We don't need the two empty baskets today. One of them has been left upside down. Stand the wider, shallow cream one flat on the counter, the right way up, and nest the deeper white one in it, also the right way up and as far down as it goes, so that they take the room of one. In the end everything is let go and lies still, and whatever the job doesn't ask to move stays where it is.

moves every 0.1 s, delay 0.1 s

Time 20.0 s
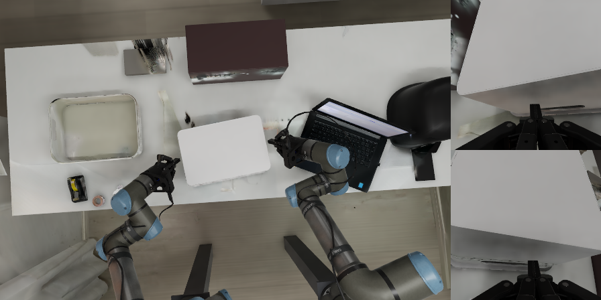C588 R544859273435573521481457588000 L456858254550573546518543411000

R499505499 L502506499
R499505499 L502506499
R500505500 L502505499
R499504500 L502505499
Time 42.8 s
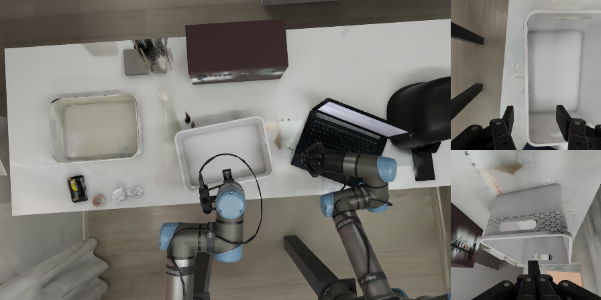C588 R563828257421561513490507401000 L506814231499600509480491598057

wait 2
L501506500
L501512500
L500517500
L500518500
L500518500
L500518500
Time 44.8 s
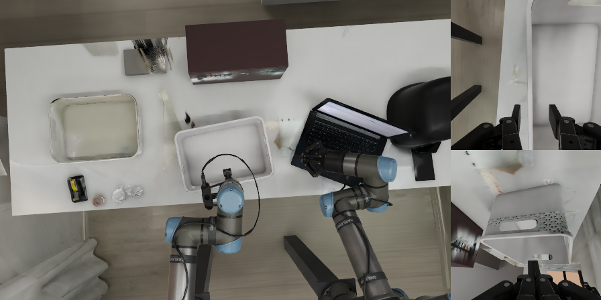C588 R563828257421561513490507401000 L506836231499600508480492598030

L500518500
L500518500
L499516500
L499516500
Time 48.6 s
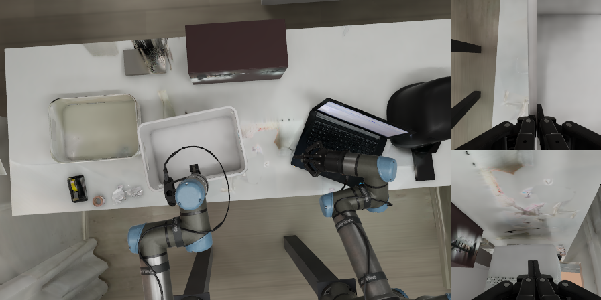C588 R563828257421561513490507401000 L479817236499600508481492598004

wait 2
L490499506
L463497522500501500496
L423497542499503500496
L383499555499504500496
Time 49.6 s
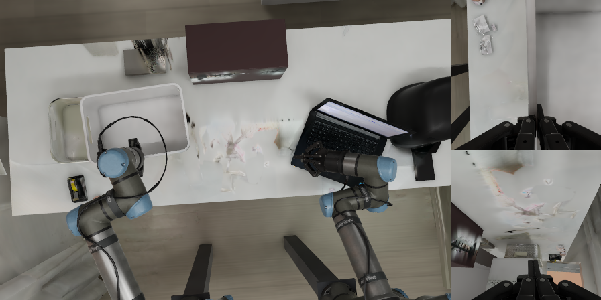C588 R563828257421561513490507401000 L428816257499600508486492599004

L387510510500503500496
L402513498500502500494
L416513492500503499495
L412512491500503500493
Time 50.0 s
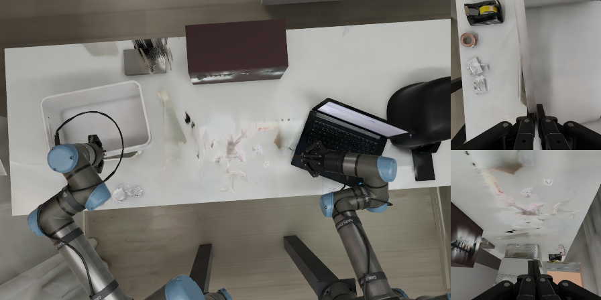C588 R563828257421561513490507401000 L389819259499600509490491599006

L461508494499501499494
L491504498499500499494
L500503499500500499494
L500502500
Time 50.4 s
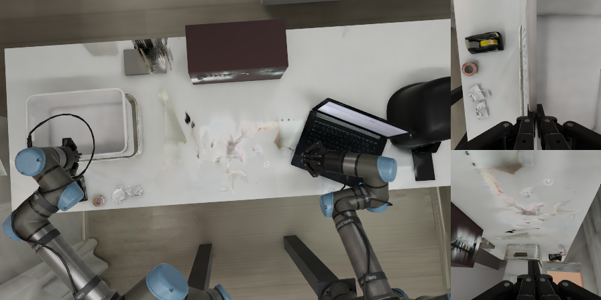C588 R563828257421561513490507401000 L373821257500600508492492599006

L500503499
hold
hold
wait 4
L499504501
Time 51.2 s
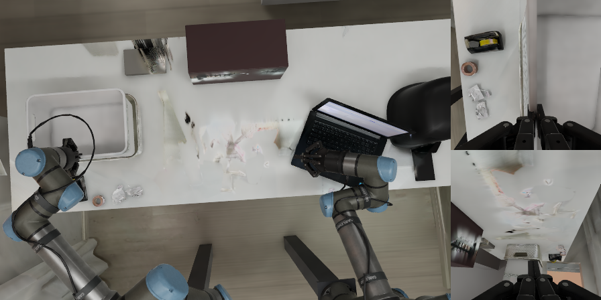C588 R563828257421561513490507401000 L373822257500600509492491599006

L499508501501500500494
L499511501502500500494
L500513500503501499494
L500510501
L500508500
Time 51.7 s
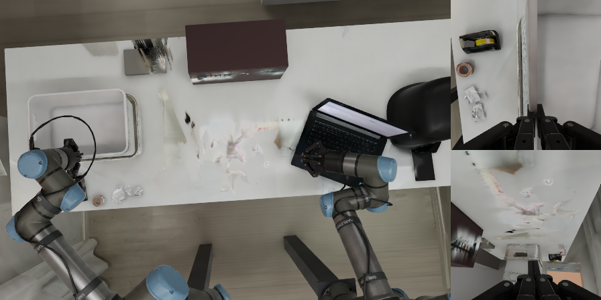C588 R563828257421561513490507401000 L373826257500599512493488599007

L499509500501500500494
L499511500502500500493
L498513500
L499512500502500500493
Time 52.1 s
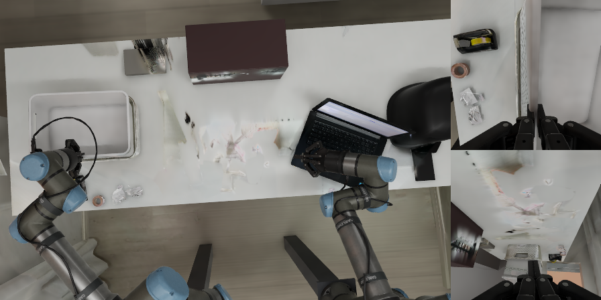C588 R563828257421561513490507401000 L373829258500599514493486599007

L499512500502500499493
L499510500
L499509500
L499511499501500500493
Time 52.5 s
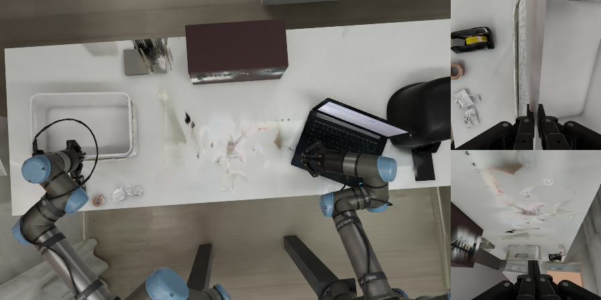C588 R563828257421561513490507401000 L373832258501599516493484598007

L499514499
L500500500
L500500500500500500492
L500503501
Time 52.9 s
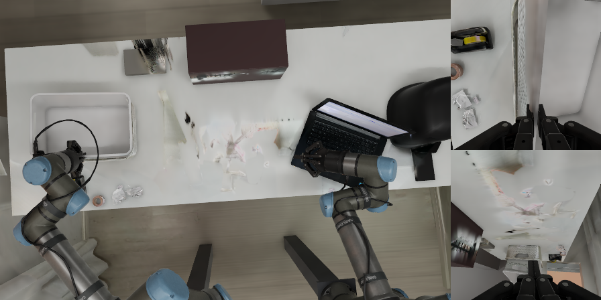C588 R563828257421561513490507401000 L373832258501598517493483598008

L500503501
hold
hold
L499497500500500498492
L497493501500500497492
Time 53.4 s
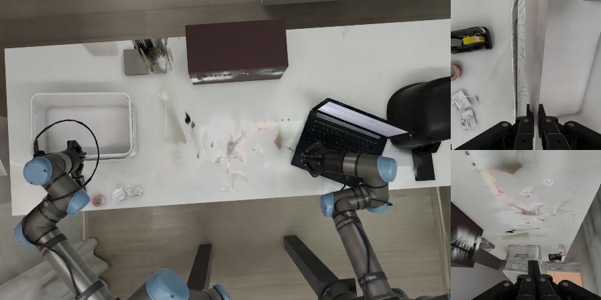C588 R563828257421561513490507401000 L373833258501598518493482598008

L496491501501500496492
L496492502501500495492
L496492503501500494492
L496494504500500495492
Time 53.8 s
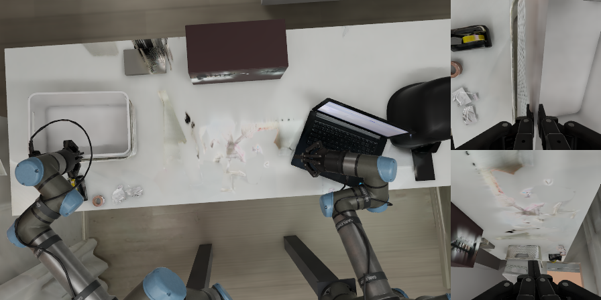C588 R563828257421561513490507401000 L372829259507598519492482598008

L496495504500500496492
L496495504501500495492
L496495503501500495492
L496498502501500496492
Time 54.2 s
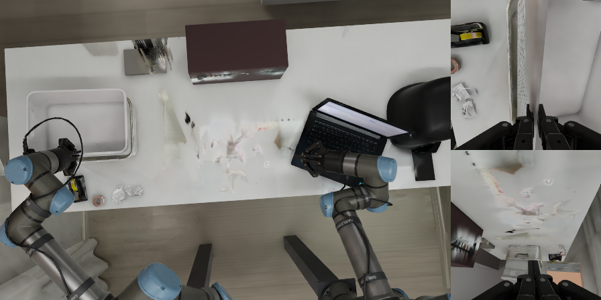C588 R563828257421561513490507401000 L370826260513597520491481598008

L497501500500500497492
L497501501
L497500500500500497492
L498500501
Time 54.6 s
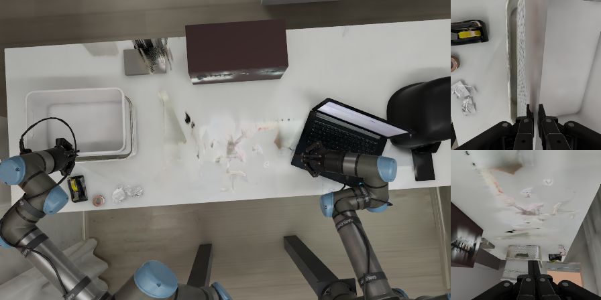C588 R563828257421561513490507401000 L370826260516597520490481598008

L497501500
L498502500500500498492
L497502500
L497502500501499498492
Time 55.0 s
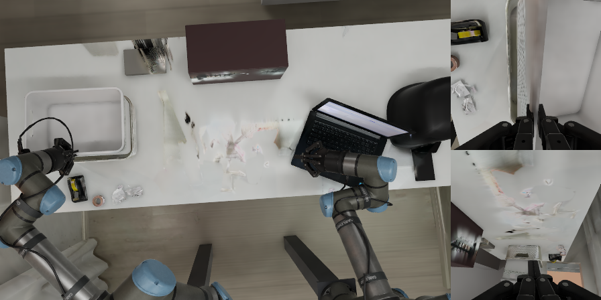C588 R563828257421561513490507401000 L369826260518596520490482598008

L497502500501500498492
L498502500
L498501500500500498492
L499502500
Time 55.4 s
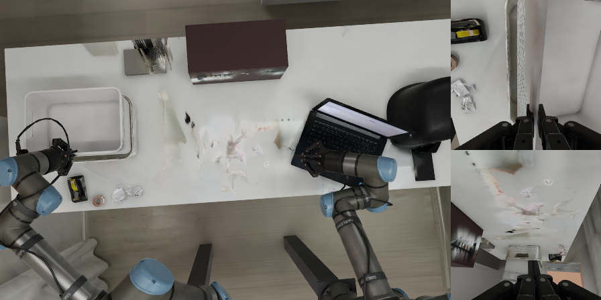C588 R563828257421561513490507401000 L368827260520596521489481598008

L499502500
hold
hold
L500505499
L500509498501500500492
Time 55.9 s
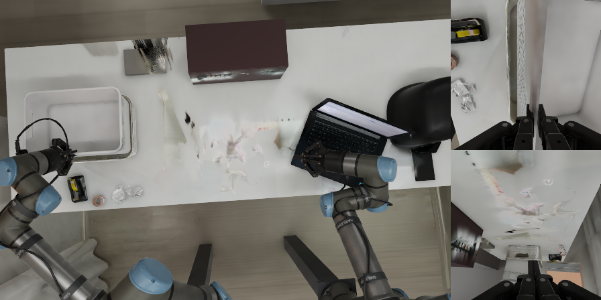C588 R563828257421561513490507401000 L368827260520596521489481598008

L500510498
L500508498502500500492
L500507498
L500507497502500500492
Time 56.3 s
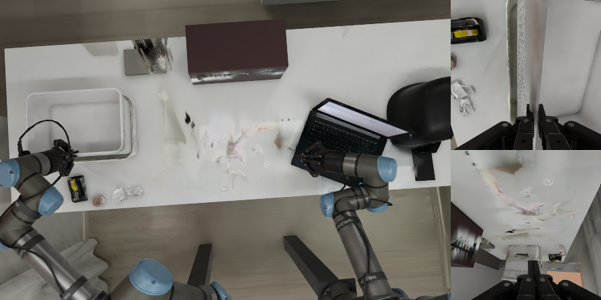C588 R563828257421561513490507401000 L368831259521595522489480597008

L500506498
L500507498502500500492
L500506498
L500507497502501500492
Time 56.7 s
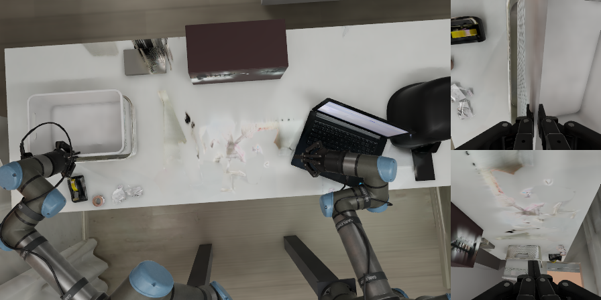C588 R563828257421561513490507401000 L368835258521595524488478597008

L500507498
L500507498
L500506498502500500492
L500508497
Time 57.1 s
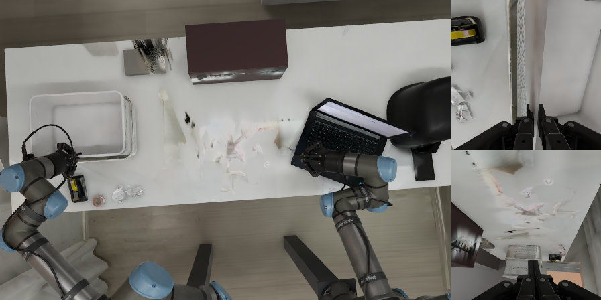C588 R563828257421561513490507401000 L368837258521594525489477597008

L500507498
L500506499501500500492
L500507499
L500506498
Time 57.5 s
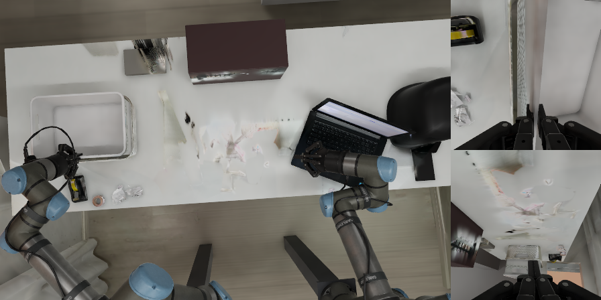C588 R563828257421561513490507401000 L368841257521594527489475596008

L500504499
L500504500
L500505500
L500504500
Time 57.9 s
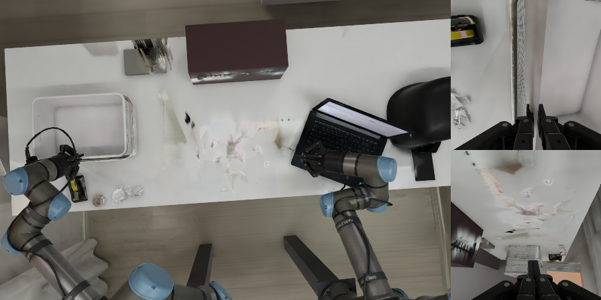C588 R563828257421561513490507401000 L367842257521594527489475596008

L500505500
L500505500
L500505500
L500505500
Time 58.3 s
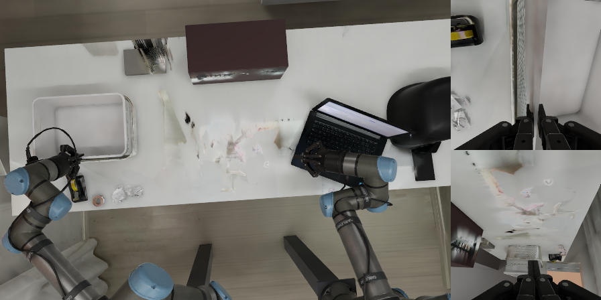C588 R563828257421561513490507401000 L368843257521594527489475596008

L500505500
L500505500
L500506500
L500505500
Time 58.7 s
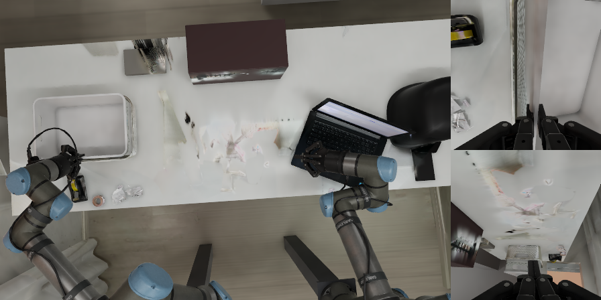C588 R563828257421561513490507401000 L367845257521594527489475596008

L500504500
L500504499
L500500500
hold
hold
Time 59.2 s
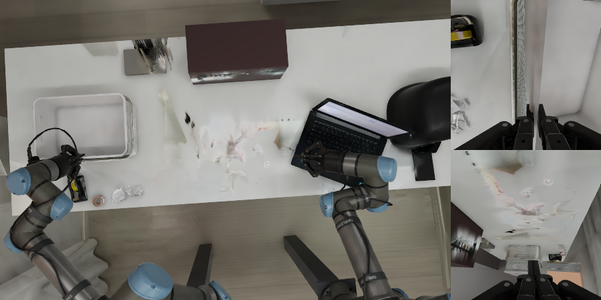C588 R563828257421561513490507401000 L367845257521594527489474596008

hold
hold
L500500500500500500532
L500500500500500500532
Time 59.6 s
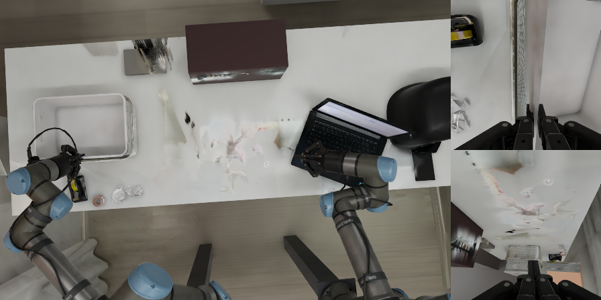C588 R563828257421561513490507401000 L367845257521594527489475596008

L500500500500500500532
L500500500500500500520
L500501500500500500508
hold
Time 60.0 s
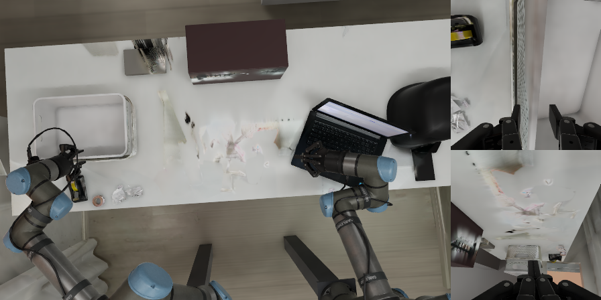C588 R563828257421561513490507401000 L367845257521594527489475596040

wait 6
L499484498
L497467496
L495452495
L494450495
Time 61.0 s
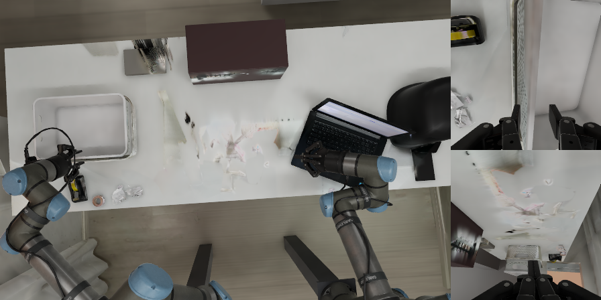C588 R563828257421561513490507401000 L367837256522594527489475596040

L495451495
L495450494
L497467496
L498484498
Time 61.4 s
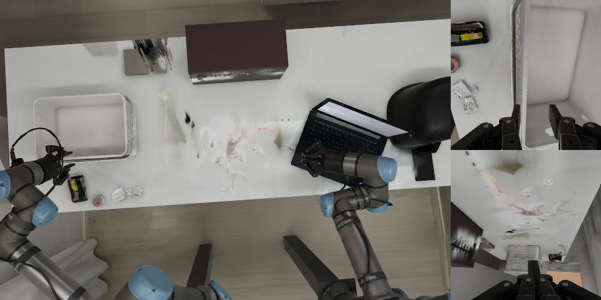C588 R563828257421561513490507401000 L365821254522594527489475596040

L500497500
L500497500
L500497500
L500498500
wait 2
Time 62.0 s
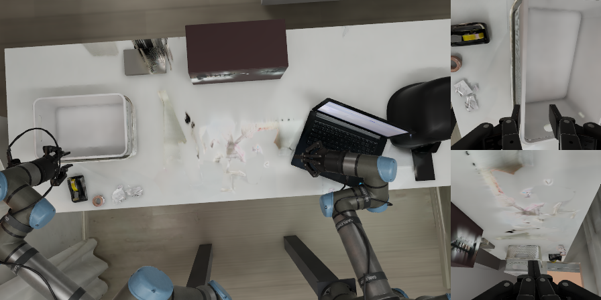C588 R563828257421561513490507401000 L365820254521594527489475596040

hold
hold
hold
hold
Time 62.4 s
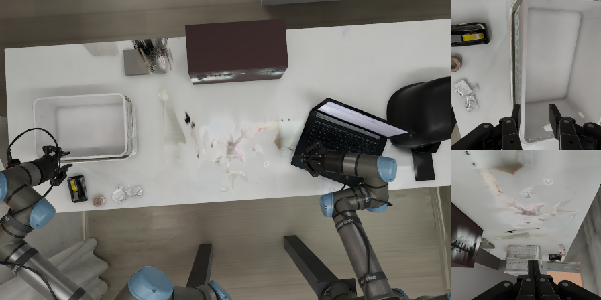C588 R563828257421561513490507401000 L365820254521594527489475596040

hold
hold
hold
hold
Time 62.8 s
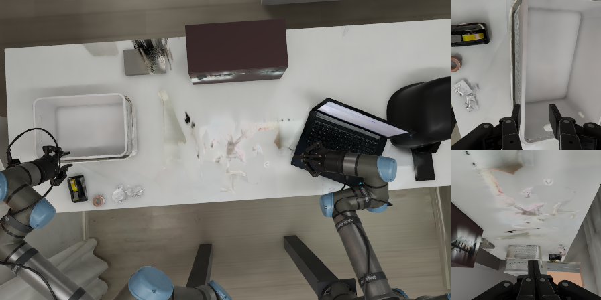C588 R563828257421561513490507401000 L365820254521594527489475596040

hold
hold
hold
hold
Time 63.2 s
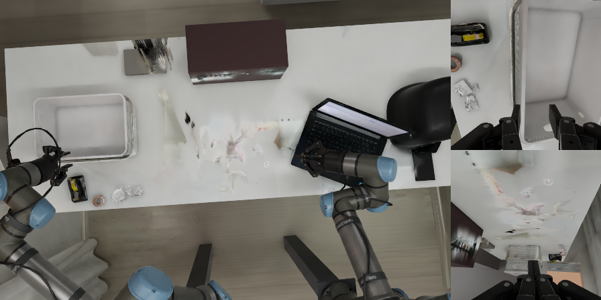C588 R563828257421561513490507401000 L365820254521594527489475596040

done
